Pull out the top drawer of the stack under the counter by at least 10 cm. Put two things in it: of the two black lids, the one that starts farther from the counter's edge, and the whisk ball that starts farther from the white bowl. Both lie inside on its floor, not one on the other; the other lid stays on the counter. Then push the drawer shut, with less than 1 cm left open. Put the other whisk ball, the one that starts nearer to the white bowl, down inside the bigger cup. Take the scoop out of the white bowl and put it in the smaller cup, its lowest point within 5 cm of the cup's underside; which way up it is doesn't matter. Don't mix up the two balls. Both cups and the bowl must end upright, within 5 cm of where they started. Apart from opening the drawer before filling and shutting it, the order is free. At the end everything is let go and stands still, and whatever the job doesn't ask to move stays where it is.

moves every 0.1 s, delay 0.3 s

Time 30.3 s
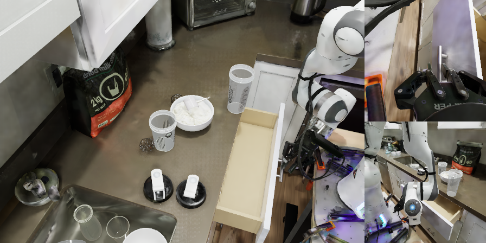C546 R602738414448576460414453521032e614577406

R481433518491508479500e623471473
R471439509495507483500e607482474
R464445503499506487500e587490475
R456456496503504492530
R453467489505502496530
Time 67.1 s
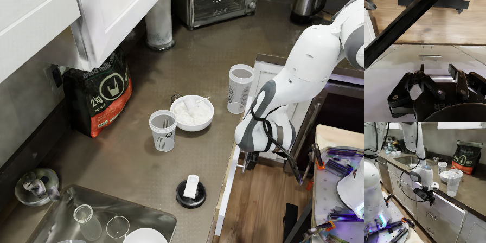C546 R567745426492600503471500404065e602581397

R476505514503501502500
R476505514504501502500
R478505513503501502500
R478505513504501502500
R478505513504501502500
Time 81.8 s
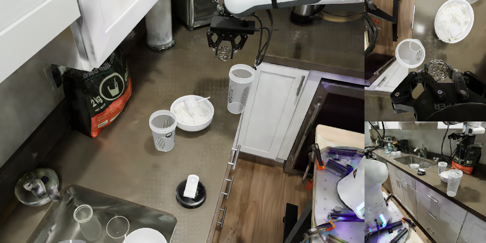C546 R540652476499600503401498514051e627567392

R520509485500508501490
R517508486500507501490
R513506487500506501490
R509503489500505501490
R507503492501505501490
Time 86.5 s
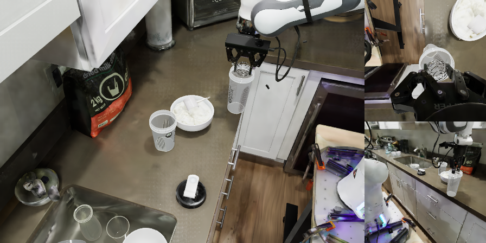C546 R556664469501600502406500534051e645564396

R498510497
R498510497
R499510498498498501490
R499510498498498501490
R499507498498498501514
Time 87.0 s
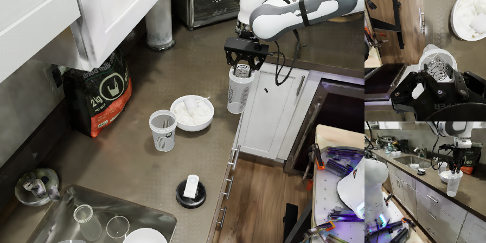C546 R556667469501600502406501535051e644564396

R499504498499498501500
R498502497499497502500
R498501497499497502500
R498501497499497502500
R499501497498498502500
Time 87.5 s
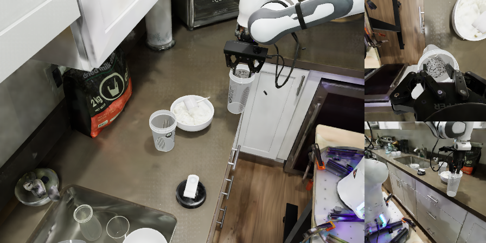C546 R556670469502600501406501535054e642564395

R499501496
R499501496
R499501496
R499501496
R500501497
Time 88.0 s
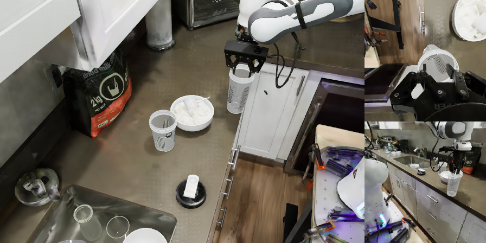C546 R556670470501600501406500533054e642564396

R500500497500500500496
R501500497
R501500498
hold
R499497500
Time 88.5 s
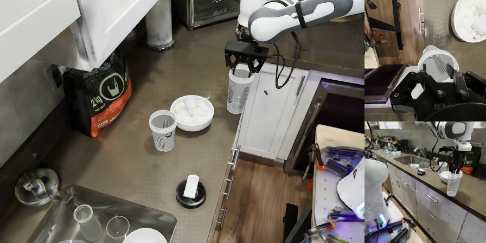C546 R555670469500600500406500533053e642564396

R499495501
R499496502
R500496502
R500497502
R501498502
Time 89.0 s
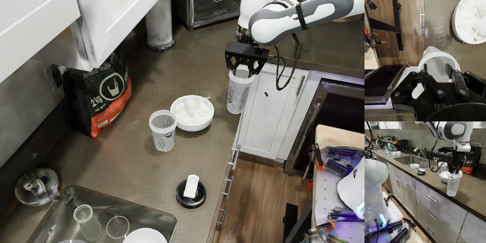C546 R555671468499600500405500532050e642564396

R501498502
R501499502
hold
hold
hold
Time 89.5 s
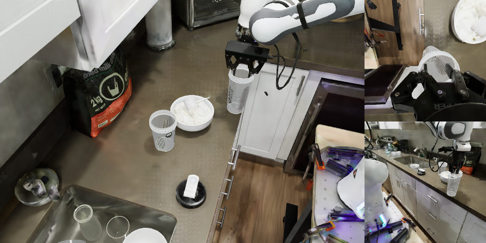C546 R555670468499600500405499532050e643564396

hold
R501490500
R501479500
R498470498499501500500
R496464495499502501500
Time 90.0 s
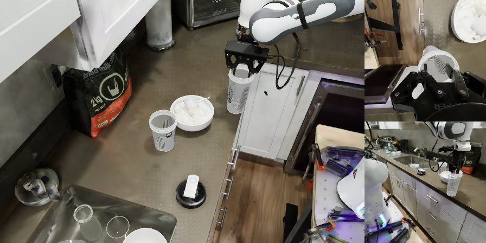C546 R555670469499600501406499533050e643564396

R486468489499507503500
R478474483500511504500
R470482479500515505500
R467488477500518505500
R467495479500521506500
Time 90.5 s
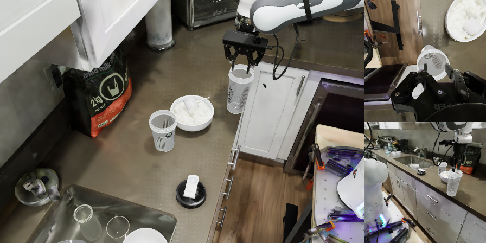C546 R552660468499600501407498537050e645563396

R467501482500523507500
R470510489500524509500
R474518493500525510500
R476530497501525510483
R477538499501525509483
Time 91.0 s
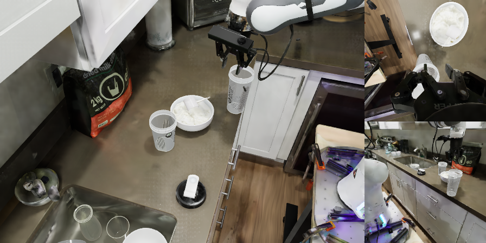C546 R542655460494600504419492558050e645563395

R478544501500523509486
R479545503500521508500
R484537504500515506500
R486532505501512505500
R487527505501510504500
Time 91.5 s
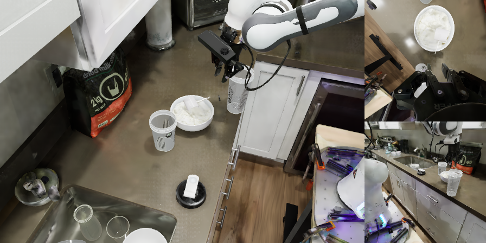C546 R534663459485599509441484579033e641564393

R489525505500509504500
R490523505500508504500
R492520505500507504500
R493518505501506503500
R494517505501505503500
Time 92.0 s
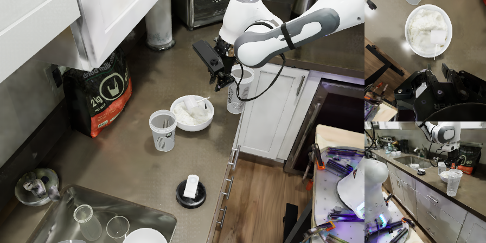C546 R529673459483598512453482586033e633565391

R494516504500505503500
R494516504500504503500
R495514505500504503500
R497512505501503503500
R498509505501502503500
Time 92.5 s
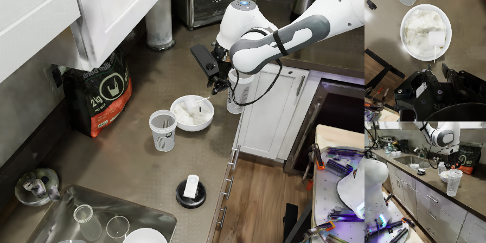C546 R527677460483598513458481589033e629566390

R499507504500502503500
R499507504
R499506504
R500506504
R501505503
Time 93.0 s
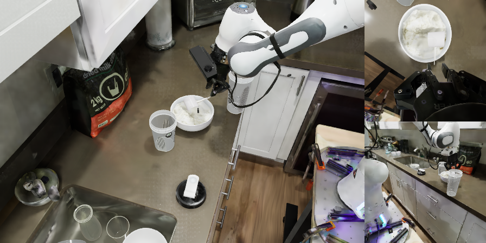C546 R527679460482597513460480589033e627566390

R500503501
hold
hold
hold
hold
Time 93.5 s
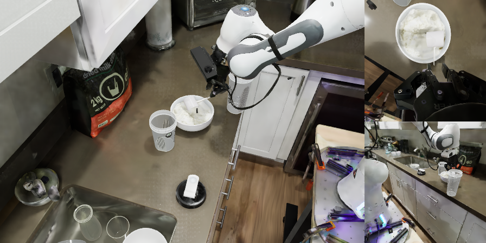C546 R527680461480597514462480590033e626567390

hold
R498505501
R497511502
R495519503
R495525504
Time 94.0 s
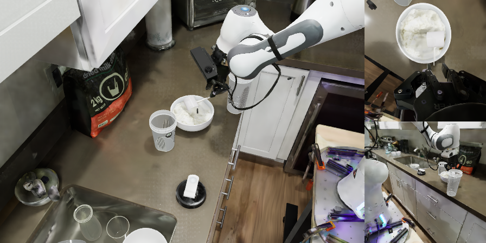C546 R526681461480597513461480590033e626567390

R495525505
R495522505
R496514505
R496506504
R497501503
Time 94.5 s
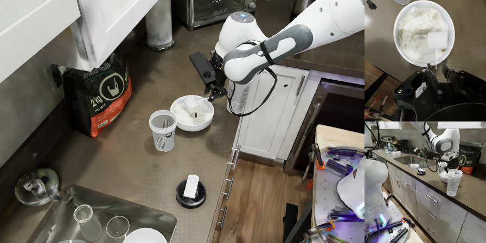C546 R525687461479597513461480590033e621568389

R496498503
R497498502
R497498502
R497499502
hold
hold
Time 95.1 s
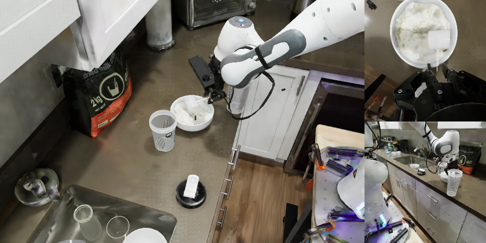C546 R525689462480597513461480590033e618570389

hold
R501501499500500499467
R501500499500500499467
R501500499500500499470
R501499499500500499481
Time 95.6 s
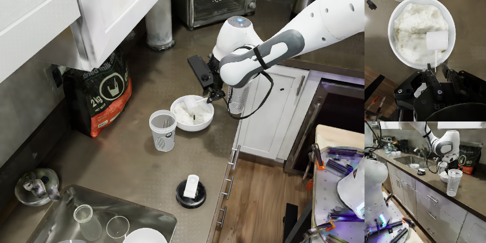C546 R524689462480597514461479590031e617570389

R501499498500500499491
R502500499500500499495
R502500499500500499495
R502500499500500499495
R502500499
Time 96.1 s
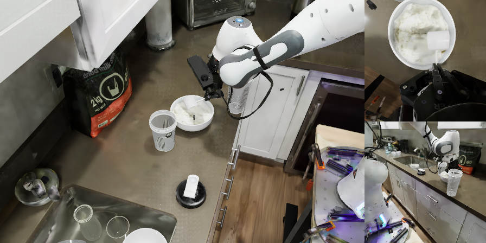C546 R524689462480597514461479590005e617570389

R502500499
hold
hold
R501487499
R501475500
R500459499501498499496
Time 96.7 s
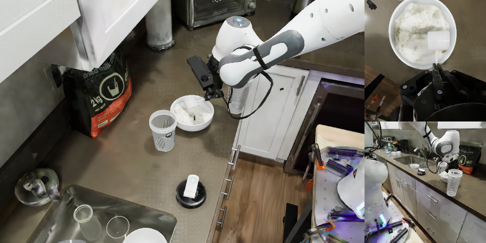C546 R524689462481597514460479589005e618570388

R499447497503496498496
R496447492507491495496
R493453488510487492496
R487459481512484490496
R480463477513482488496
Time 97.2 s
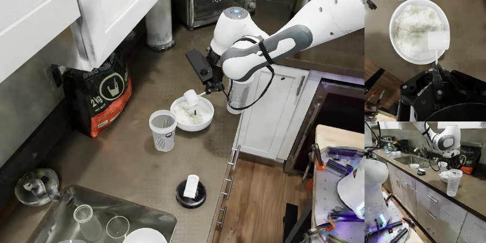C546 R524680464485597518457477587004e621568388

R472462472514482488496
R467460468515482487496
R464461467515481487496
R464465469515481487496
R463471471516481487496
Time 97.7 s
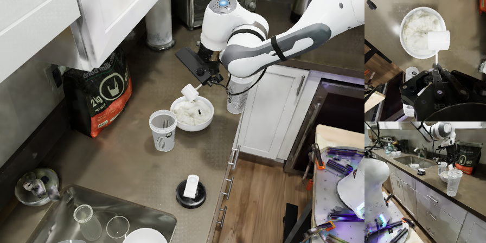C546 R520665458494595532437472572004e626567387

R463476473516480486496
R463480473516479484496
R462483472516479483496
R461486472516479483496
R461489472516479483496
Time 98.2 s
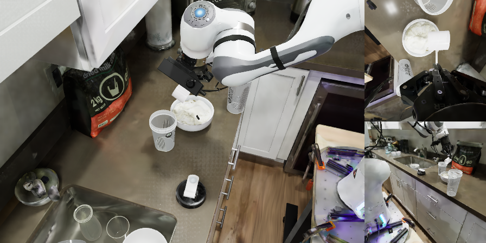C546 R509652446500587550419471551004e622568381

R461493471515480484496e470518480
R463495473513482486496e472518483
R470498479509486489496
R473501484507487490496
R476502488506488490496
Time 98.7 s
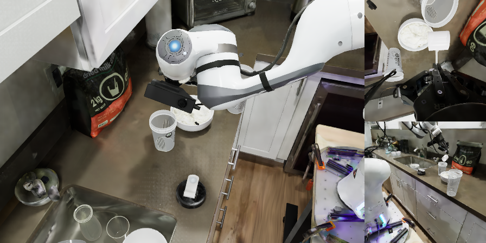C546 R498646436502574567406479526004e613572373

R478503488506488490496
R479504487505489491496
R481505487504490492496
R486505489502493493496
R487506490503492492496
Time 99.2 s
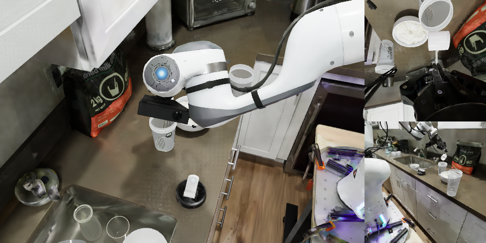C546 R490645431500566575402486513004e608576369

R487507491505490491496
R486508490506488490496
R488509490504490491496
R490510491503490492496
R491511494503490492496
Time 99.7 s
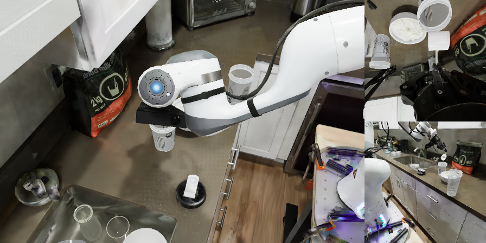C546 R487645429499561579401491505004e605578367

R492509494502492493496
R493510494500493494496
R494510493499494495496
R495509493498494496496
R495509493498495496496
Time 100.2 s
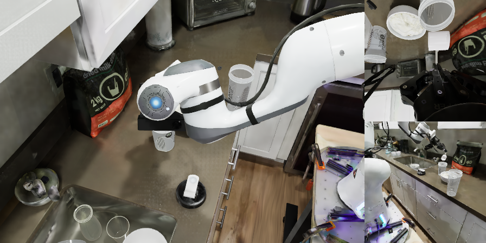C546 R486646429497556583400496499004e604579366

R495509493498495496496
R495509493498495497496
R495508495498496498496
R497506497498498500496
R499504500
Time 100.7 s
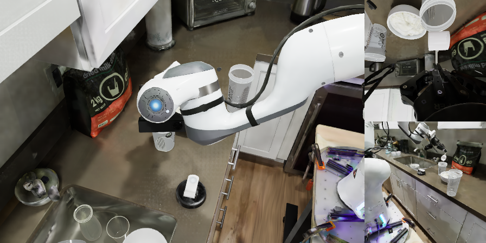C546 R485646428497556583400499497004e604580366

R500502501
hold
hold
hold
hold
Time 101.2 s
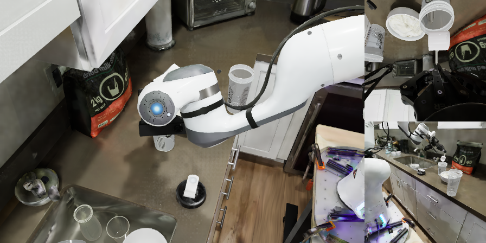C546 R484648427495556583400501494004e603580365

hold
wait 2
R501505500496501500496
R502511502493502500496
R501516503492501500496
R501519504494501499496
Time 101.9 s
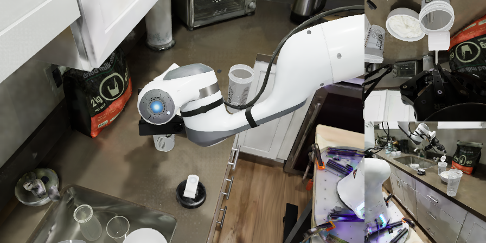C546 R484648427496557582400500495004e603580366

R501526502496500499496
R501532500
R500539499
R499544499
R498546500
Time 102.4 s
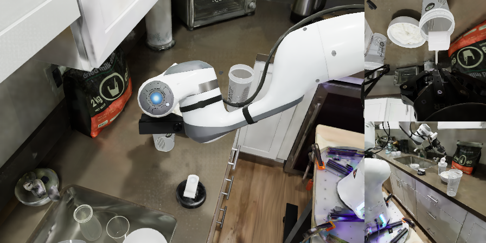C546 R485654428497564577400499496004e603580367

R498543501
R498534501
R498528501
R498523501
R498521501
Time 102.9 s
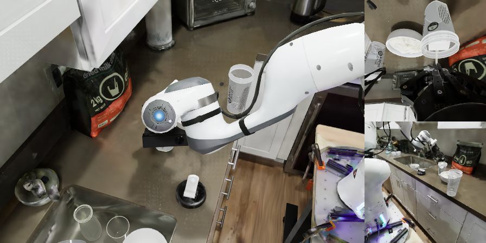C546 R485669428497565576400501495004e600583366

R498519501
R498516501
R498515501
R498514501
R499514501
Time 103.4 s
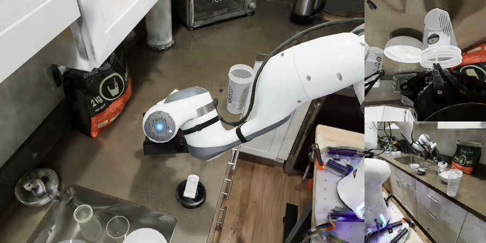C546 R485676428497565576400501495004e597585365

R499515501
R499512501
R499509502
R499507502
R499505501
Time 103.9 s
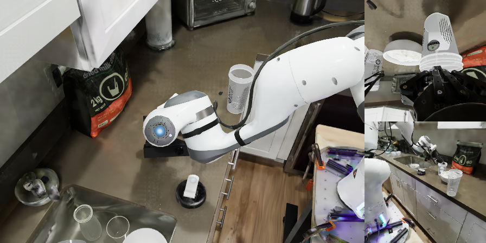C546 R485679428497565576400501495004e596587365

R499505501
R499505501
R499505501
R498503501
R498502501
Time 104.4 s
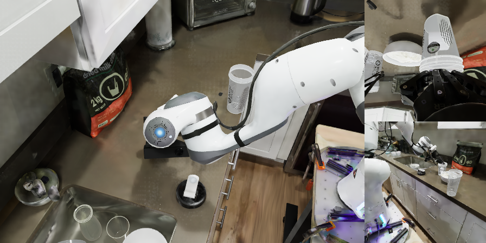C546 R485680428497565576400500495004e595587365

R498502501
R498501501
R498500500501500500514
R499498500501500500510
R499498500501500500509
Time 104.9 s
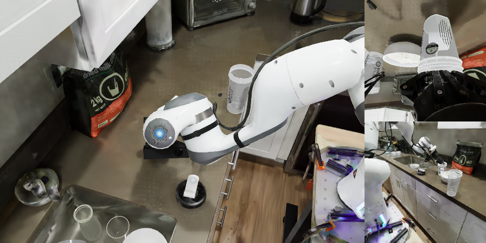C546 R485681428497564576400500496004e595587365

R501498500
R502488495
R502477491
R508458484
R515439478
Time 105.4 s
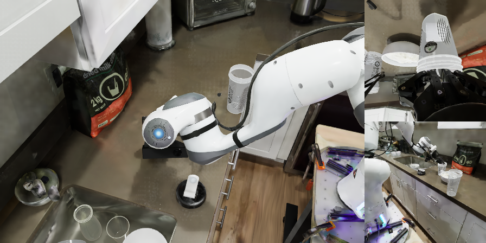C546 R484680428497564577400499496014e595587365

R529431477500500498540
R540430479500500497540
R543443486500499496540
R543458492500499496540
R535475497500499496540
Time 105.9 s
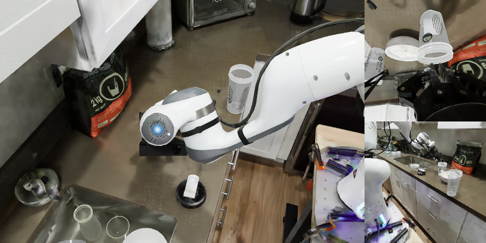C546 R484668423495563577400497497022e599584364

R527486500500499496540
R521491502500499496533
R517492502501499496524
R515492502501499496514
R514491501501499496505
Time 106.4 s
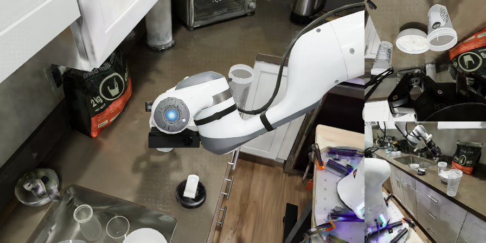C546 R492657419495564577400497497069e609576367

R513491500500499497500
R510493500
R506495500
R503498501
hold
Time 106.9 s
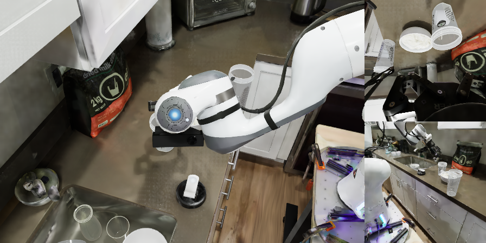C546 R495656420497564577400499497088e610575367

R498502500
R497502500
R497501500
R497501500
R497501500
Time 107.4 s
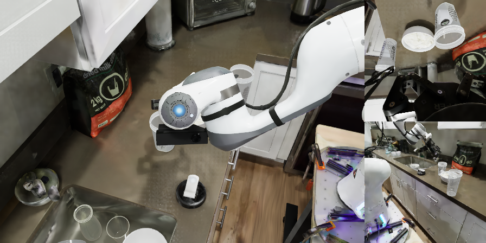C546 R496655420497564576400500496088e612573368

R497501500
R497501500
R497501500
R497501500
R497500500
R497499500
R497499500
R498499500
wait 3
